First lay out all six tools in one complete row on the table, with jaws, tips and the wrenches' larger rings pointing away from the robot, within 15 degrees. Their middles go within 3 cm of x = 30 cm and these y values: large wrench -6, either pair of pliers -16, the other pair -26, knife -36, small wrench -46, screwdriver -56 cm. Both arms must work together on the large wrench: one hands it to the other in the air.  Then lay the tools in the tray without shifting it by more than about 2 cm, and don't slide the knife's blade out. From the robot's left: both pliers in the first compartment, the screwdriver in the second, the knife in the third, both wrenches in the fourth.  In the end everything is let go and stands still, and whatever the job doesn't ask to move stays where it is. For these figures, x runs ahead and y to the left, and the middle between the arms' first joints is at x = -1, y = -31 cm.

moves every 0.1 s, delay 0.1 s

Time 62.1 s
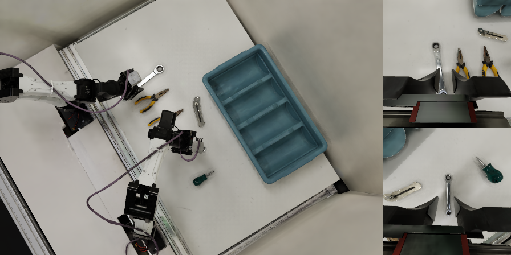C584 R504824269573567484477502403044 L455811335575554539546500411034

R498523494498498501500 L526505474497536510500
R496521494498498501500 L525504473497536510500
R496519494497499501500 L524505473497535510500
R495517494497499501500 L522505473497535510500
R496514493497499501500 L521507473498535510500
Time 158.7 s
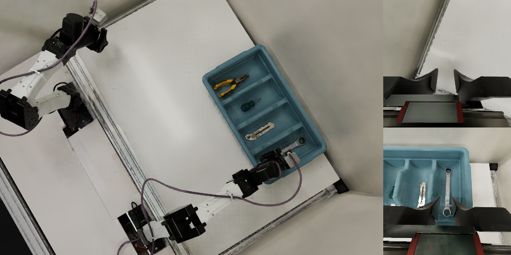C584 R592803257578545544548502413034 L416797382540573555581500442047

R465495476495502508505
R468493477495502507506
R471495478495502507500
R477500482495502507500
R479504483495502507500
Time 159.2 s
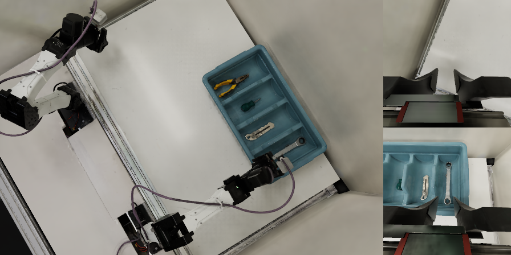C584 R583797252577547543548502413042 L416797382540573555581500442047

R479508484495502508500
R479510483494502508500
R480507484495502507500
R481505485495502506500
R482505485495502506500
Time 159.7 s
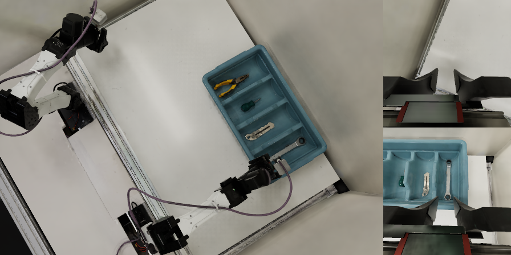C584 R579795250576549543548502413043 L416797382540573555581500442047

R482505485495502506500
R482506485495502507500
R483508486495502507500
R486510487495501506500
R487511488496501506500
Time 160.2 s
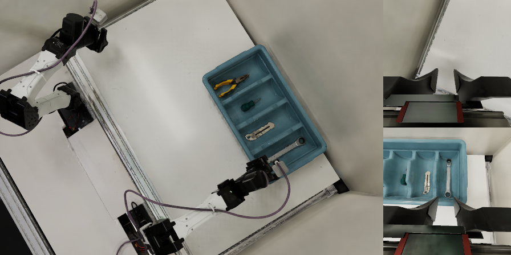C584 R577793249576549543548502413043 L416797382540573555581500442047

R488513489496502506500
R489511490496502506500
R490509491496502506500
R491508491496502505500
R493506493497501504500
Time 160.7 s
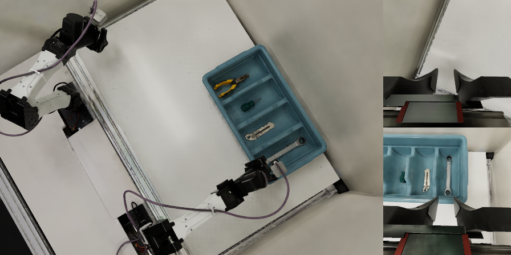C584 R575795248574552542549502413043 L416797382540573555581500442047

R495505495498501502500
R498503497
R500503498
R502501499
R502500500
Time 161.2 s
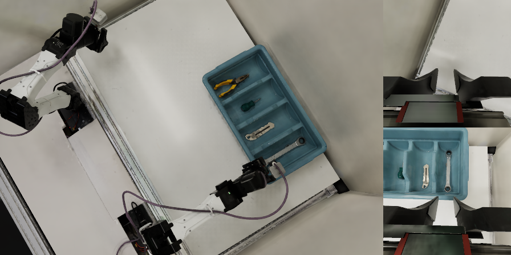C584 R573796246573555541548501412043 L416797382540573555581500442047

R502500501
R502499501
R502499501
hold
hold
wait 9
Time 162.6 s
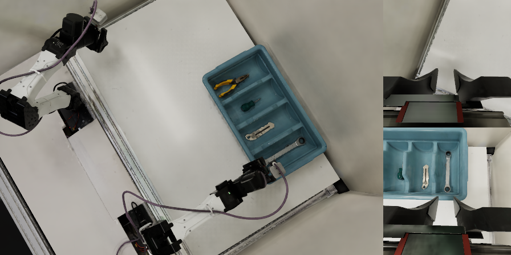C584 R573796246573555540548501412043 L416797382540573555581500442047

hold
hold
hold
hold
hold
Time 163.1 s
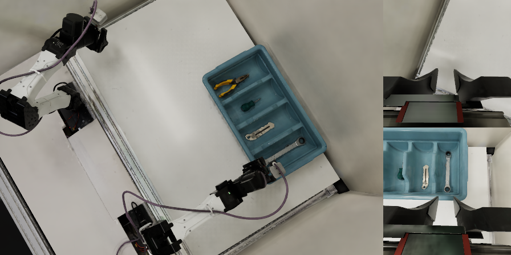C584 R573796246573555540548501412043 L416797382540573555581500442047

done
